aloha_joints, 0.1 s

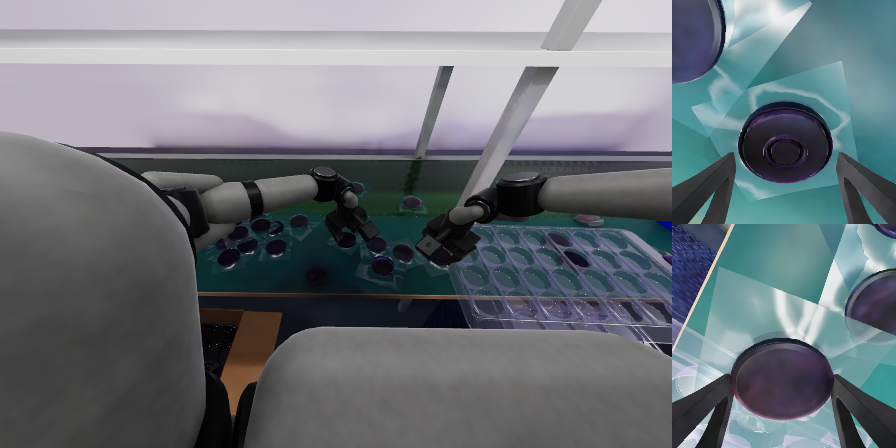R joints -73 65 -88 -112 -13 6 -60, 408 -210 71, 1 -1 -100, 82 57 0, 62. L joints -53 29 -64 -91 -32 2 -78, 509 37 29, 1 1 -100, -64 76 0, 65. Torso joints 539. Base. Camera 62 62 527, 70 1 -71, 1 -100 0
[-0.919, 0.502, -1.124, -1.583, -0.558, 0.027, -1.354, 0.72, -1.277, 1.134, -1.540, -1.956, -0.233, 0.110, -1.046, 0.69, 0.539, 0.000, 0.000, 0.000]

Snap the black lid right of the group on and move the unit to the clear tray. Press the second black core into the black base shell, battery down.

[-0.917, 0.502, -1.124, -1.584, -0.558, 0.027, -1.356, 0.73, -1.277, 1.128, -1.535, -1.956, -0.233, 0.111, -1.052, 0.58, 0.539, 0.000, 0.000, 0.000]
